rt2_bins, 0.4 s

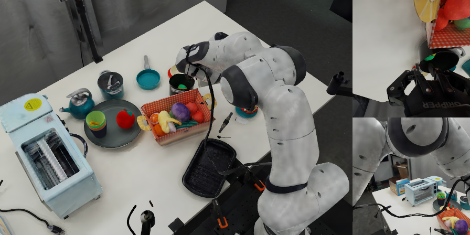R 670 -244 100, 39 1 -92, 31 94 14, 35. Camera -29 460 1233, 43 -37 -83, -66 -75 0

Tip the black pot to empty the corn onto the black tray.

0 128 128 117 128 128 128 165
